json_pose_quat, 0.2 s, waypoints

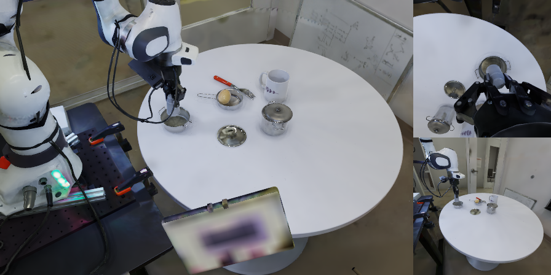R 401 104 111, -2 -1 -100, -12 99 0, 38. Camera 64 -667 862, 34 57 -74, 85 -53 -1
{"arm": {"position": [0.401, 0.104, 0.111], "rotation": [0.009, 0.060, -0.998, 0.003], "gripper": 0.038}}

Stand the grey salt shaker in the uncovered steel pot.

{"arm": {"position": [0.405, 0.106, 0.079], "rotation": [0.001, 0.059, -0.998, 0.001], "gripper": 0.000}}
